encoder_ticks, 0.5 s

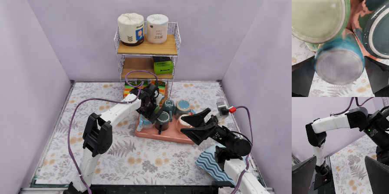R joints 0 55 21 74 -57 67, 216 -141 320, 40 85 34, 85 -21 -49, 90. L joints -38 130 118 -57 2 5, 392 5 87, 26 -24 -93, -67 -74 0, 90. Camera -97 12 862, 64 0 -77, 0 -100 0
2054,2676,2284,2889,1394,2806,90,1620,3522,3387,1395,2076,2104,90

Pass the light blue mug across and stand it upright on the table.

2054,2676,2284,2889,1394,2806,90,1621,3521,3389,1392,2078,2104,44
